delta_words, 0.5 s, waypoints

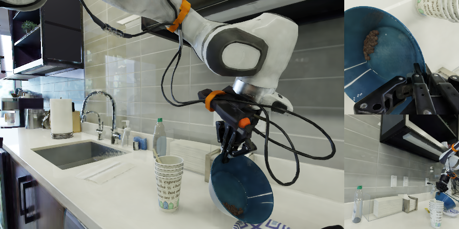R 145 161 515, -19 91 36, -42 -41 81, 4. Camera 341, 0 9 100, 100 -1 0

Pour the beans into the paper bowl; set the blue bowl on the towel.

R right 1 up 5 away 7 tipaway 2 ccw 1 tipleft 1 close 4
